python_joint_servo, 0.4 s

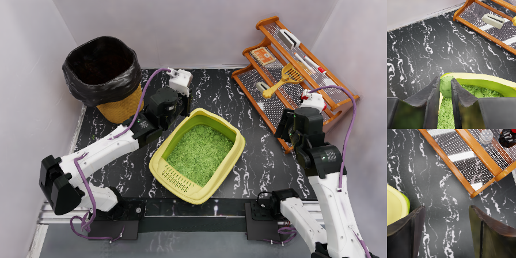R joints 11 41 59 -52 18 14, 221 -310 273, 83 -18 -53, -22 -98 0, 55. L joints -48 77 68 -7 -21 -7, 324 29 303, 87 -43 -25, -44 -90 3, 15. Camera -185 3 956, 50 1 -86, 1 -100 -1
right.servo_j([0.185, 0.723, 1.021, -0.906, 0.317, 0.244])
right.gripper.move(0.055)
left.servo_j([-0.838, 1.338, 1.182, -0.114, -0.366, -0.115])
left.gripper.move(0.015)

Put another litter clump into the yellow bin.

right.gripper.move(0.056)
left.servo_j([-0.465, 1.292, 1.400, -0.329, -0.088, 0.005])
left.gripper.move(0.007)
